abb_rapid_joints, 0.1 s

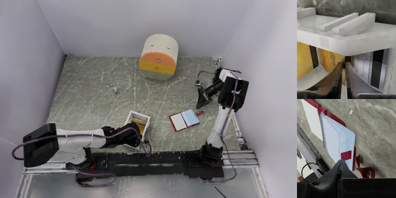R joints -17 136 100 -90 -37 -49, 303 -317 44, -26 72 -65, 22 -61 -76, 0. L joints -69 70 26 -10 -7 51, 140 67 37, 32 -51 -80, -80 31 -52, 4. Camera -175 35 938, 51 -5 -86, -3 -100 4
T_ROB_R: MoveAbsJ [-17.5,135.6,100.1,-90.4,-37.1,-49.4], vmax, fine, tool0;
T_ROB_R: g_MoveTo 0.0;
T_ROB_L: MoveAbsJ [-69.1,70.1,26.3,-9.8,-6.9,50.7], vmax, fine, tool0;
T_ROB_L: g_MoveTo 3.6;

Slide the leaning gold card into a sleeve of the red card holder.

T_ROB_L: MoveAbsJ [-69.3,70.2,26.5,-9.0,-7.4,50.2], vmax, fine, tool0;
T_ROB_L: g_MoveTo 2.3;
